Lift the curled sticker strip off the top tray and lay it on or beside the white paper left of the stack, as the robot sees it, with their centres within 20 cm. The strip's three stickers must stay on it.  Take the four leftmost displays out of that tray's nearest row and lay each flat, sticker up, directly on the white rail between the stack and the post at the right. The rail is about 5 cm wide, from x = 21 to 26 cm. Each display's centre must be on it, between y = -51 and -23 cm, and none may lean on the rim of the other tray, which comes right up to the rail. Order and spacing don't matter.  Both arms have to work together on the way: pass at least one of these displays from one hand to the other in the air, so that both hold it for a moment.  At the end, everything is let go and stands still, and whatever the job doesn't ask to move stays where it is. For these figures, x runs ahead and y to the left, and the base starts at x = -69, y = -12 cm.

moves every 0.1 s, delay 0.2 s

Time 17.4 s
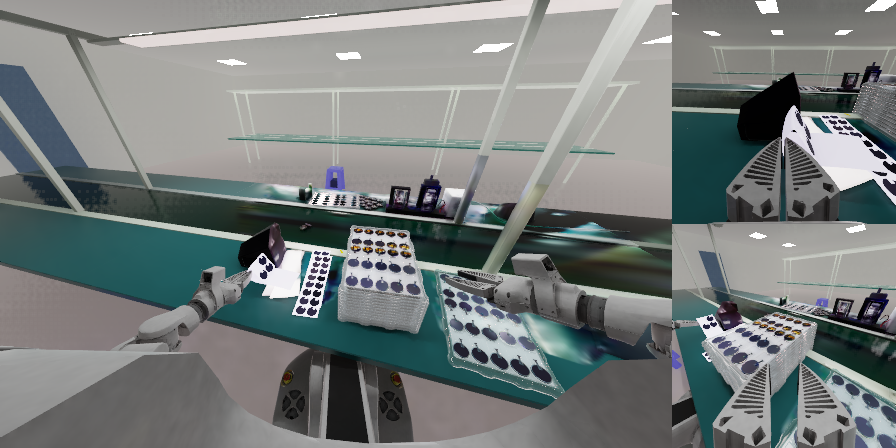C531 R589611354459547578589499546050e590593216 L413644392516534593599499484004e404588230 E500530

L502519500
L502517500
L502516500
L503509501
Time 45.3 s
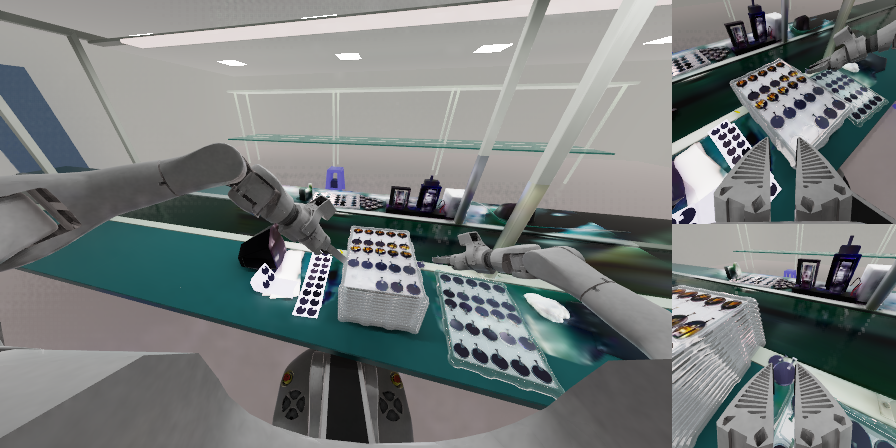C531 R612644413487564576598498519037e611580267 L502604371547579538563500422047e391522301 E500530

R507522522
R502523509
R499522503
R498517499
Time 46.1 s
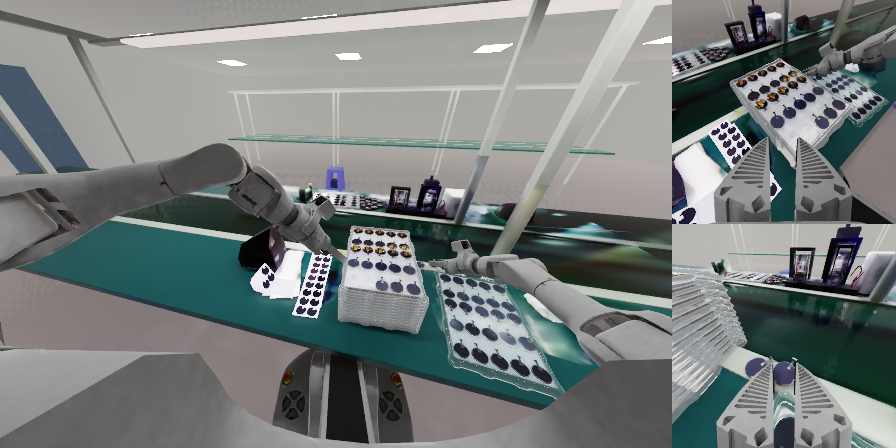C531 R617660424488562578599499516037e600583282 L502604371547579538563500422047e391522301 E500530

R499504499
R499502499
hold
hold
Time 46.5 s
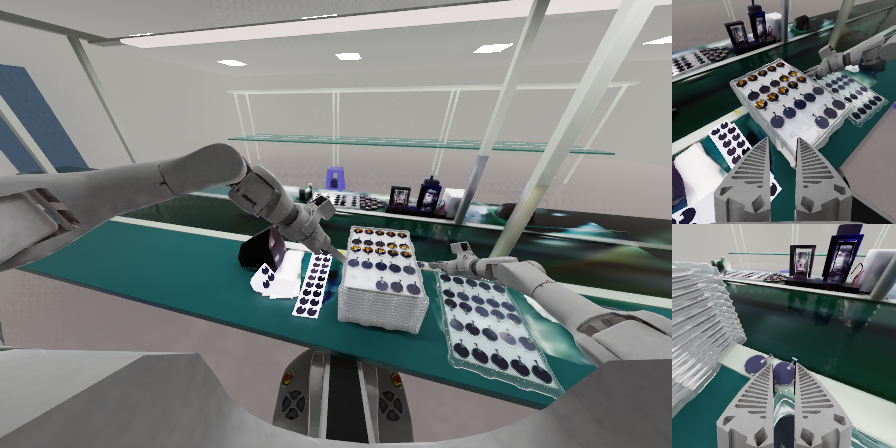C531 R617661424488562578599499516037e599583282 L502604371547579538563500422047e391522301 E500530

hold
R500501499499500500514
R500501499499500500509
R500500500500500500506
hold
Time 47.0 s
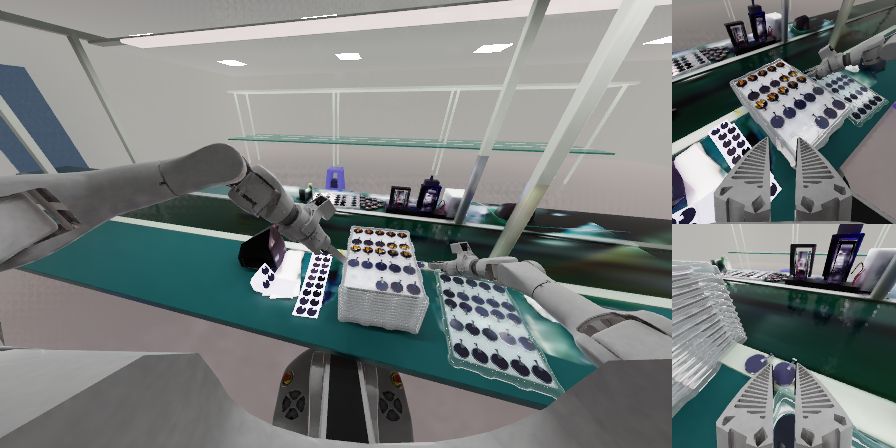C531 R617662423488562577599499516042e599583282 L502604371547579538563500422047e391522301 E500530

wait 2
R500491497
R501483495
R500477485
R497474478499499500500
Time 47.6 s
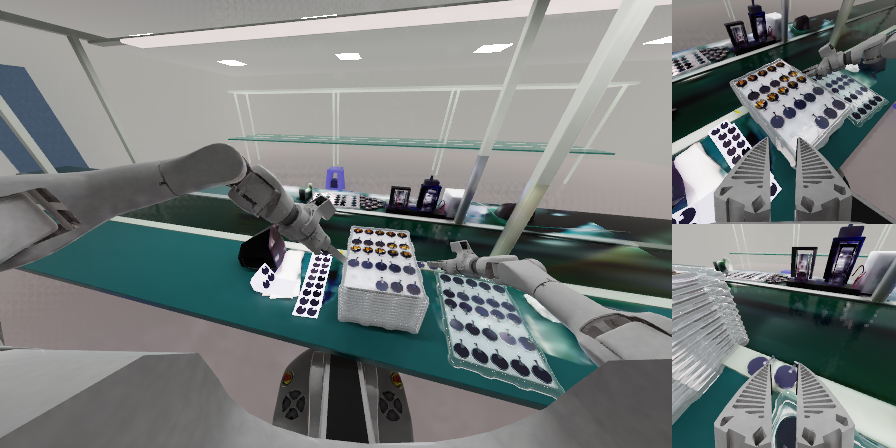C531 R616658423487562578599499517045e601583280 L502604371547579538563500422047e391522301 E500530

R489470464498498499500
R485465456497498499500
R479465448497496499500
R479466445497496499500
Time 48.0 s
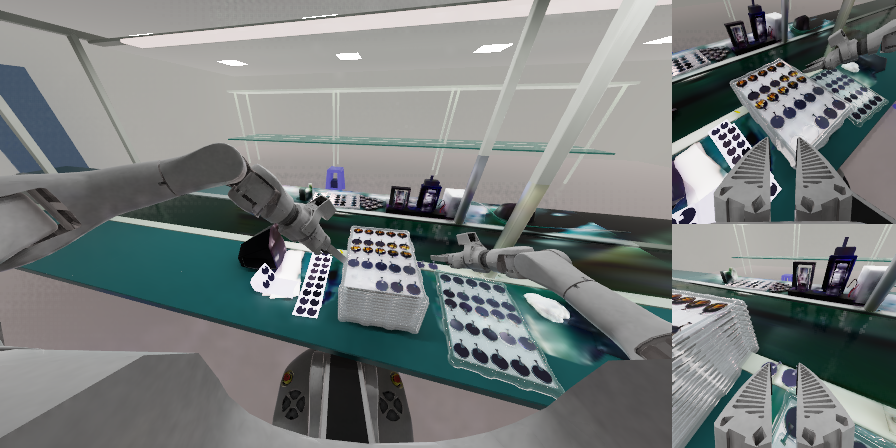C531 R613643415486561578598499518045e610581268 L502604371547579538563500422047e391522301 E500530

R473471444496496498500
R467476444495496498500e508495464
R458481446496495499500e500504469
R450486448496496500500
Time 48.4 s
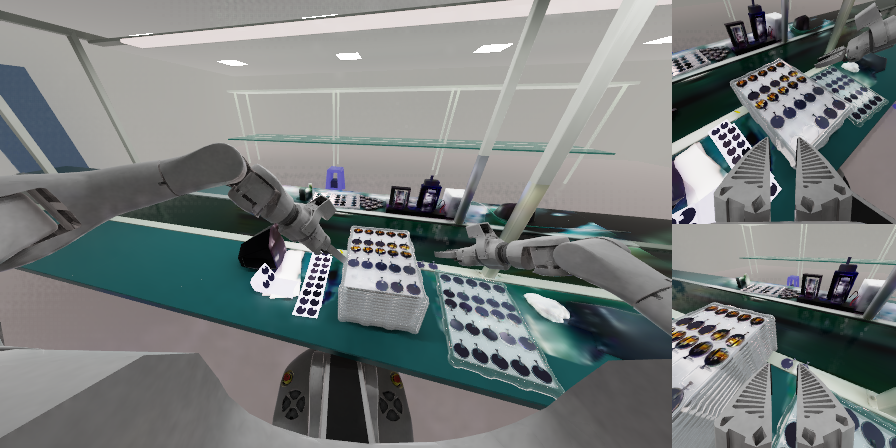C531 R604624397484562577598498522045e618576252 L502604371547579538563500422047e391522301 E500530

R444492453497496500500
R441494458498496500500
R439498462498497500500
R439500467498497500500e492509495
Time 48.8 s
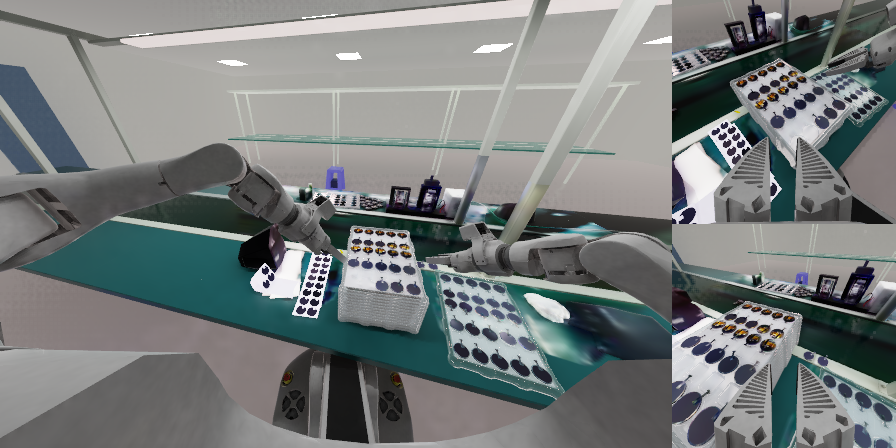C531 R584617379480564574596498527045e616578243 L502604371547579538563500422047e391522301 E500530

R438500471499496500500e497504498
R442499474500497499500
R450499479
R459498486500498500500e500500509
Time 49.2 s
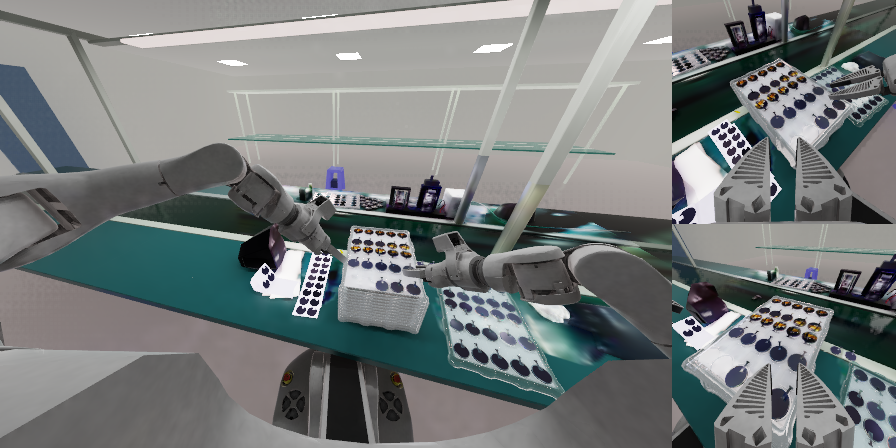C531 R558618365477567571595499532045e613583242 L502604371547579538563500422047e391522301 E500530

R468502494e505496513
R476505499499500499500
R482506502
R487503506500500500500
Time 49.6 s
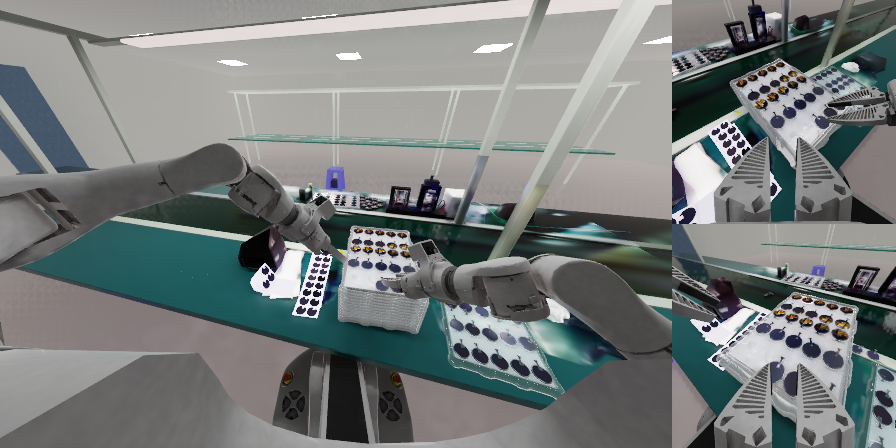C531 R542620359475568569594499534045e611584245 L502604371547579538563500422047e391522301 E500530

R494502505e502498509
R500499504e504495506
R502499502
hold
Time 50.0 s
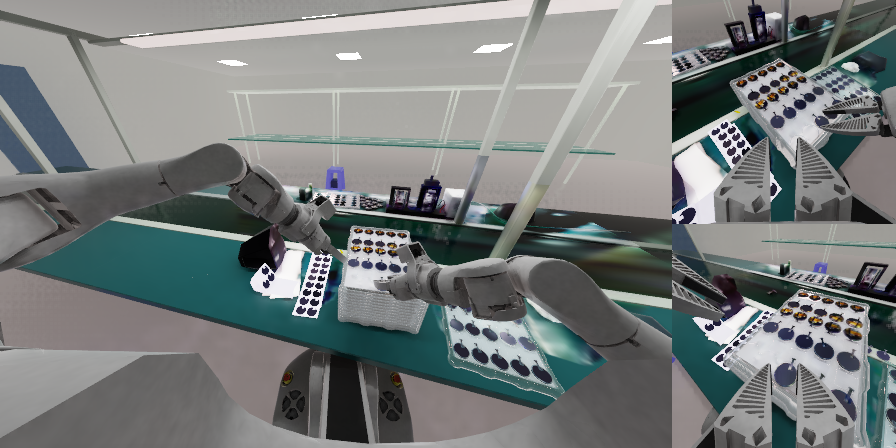C531 R537622360475569568594499534045e610585249 L502604371547579538563500422047e391522301 E500530

hold
hold
hold
R501505500
R501509501
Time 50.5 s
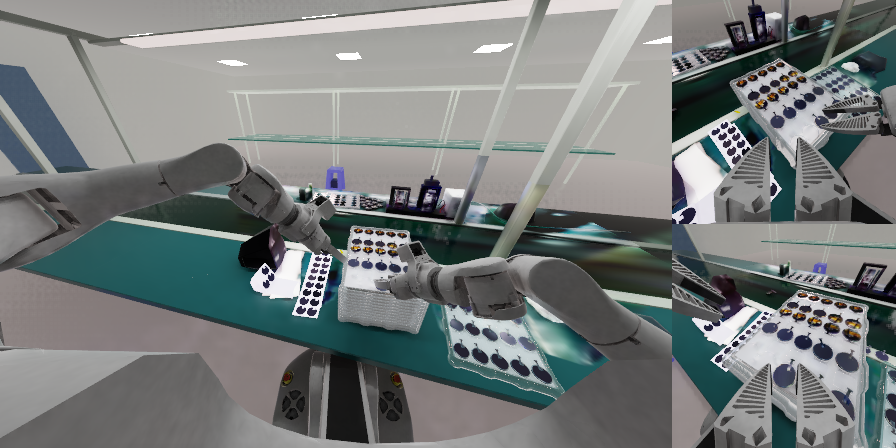C531 R537622360476569568594499534045e610585249 L502604371547579538563500422047e391522301 E500530

R500510499
R499508498
R499506498
R499505499
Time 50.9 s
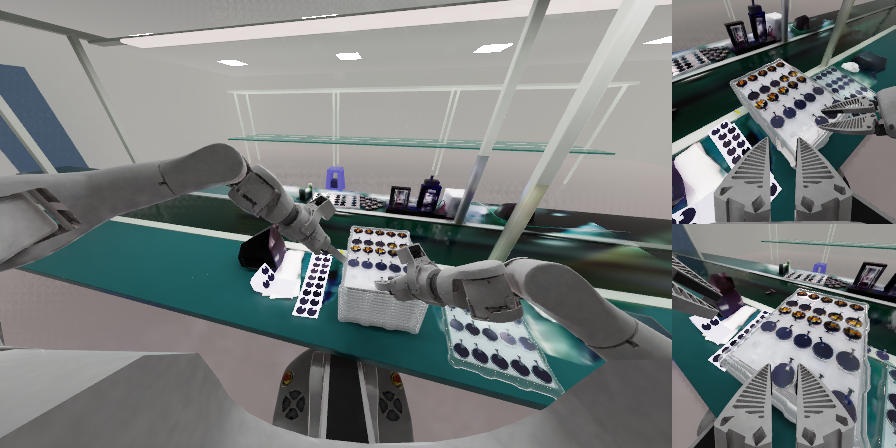C531 R537624361476569569594499534045e610585248 L502604371547579538563500422047e391522301 E500530

R500504499
R500503499
R500503499
R500503499
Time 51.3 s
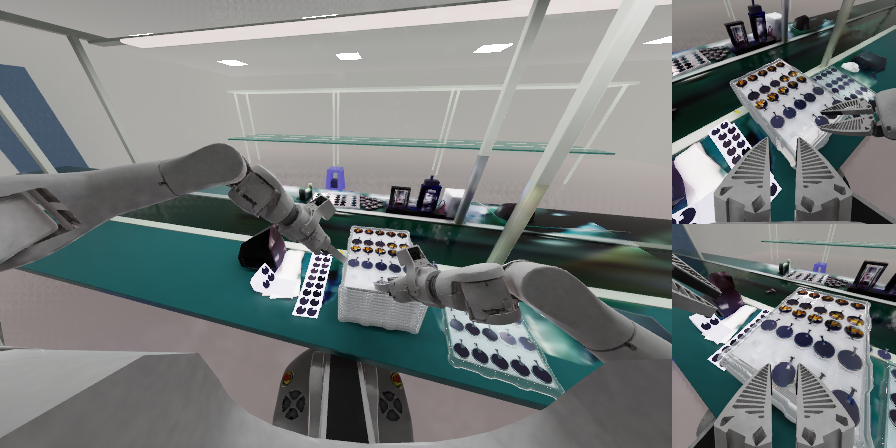C531 R537625361476569569594499534045e610585248 L502604371547579538563500422047e391522301 E500530

R500503499499500499479
R500503498499500499479
R500503498499500500486
R500503498500500500486
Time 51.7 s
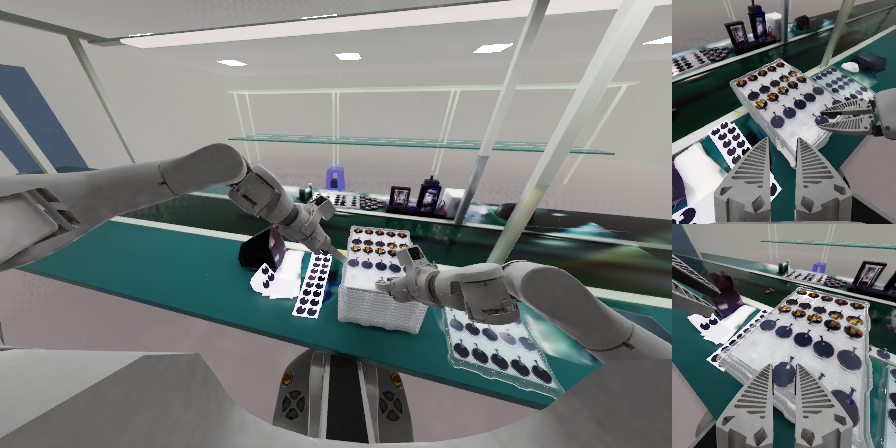C531 R537625361476569569594499534039e610585248 L502604371547579538563500422047e391522301 E500530

R500503498500500500486
R500499500e503497504
R500495502e504496509
R503489504
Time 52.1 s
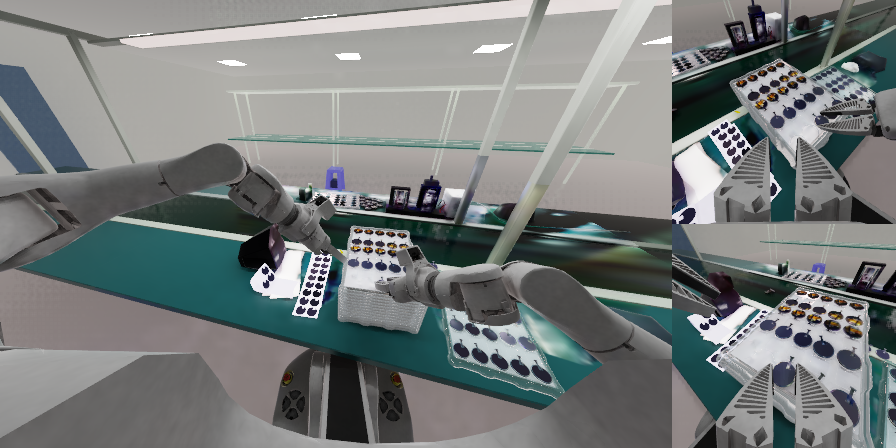C531 R537625361476569569594499534039e610585248 L502604371547579538563500422047e391522301 E500530

R506484507502500500490
R507485507503500500490
R503489502502499501490
R501495500
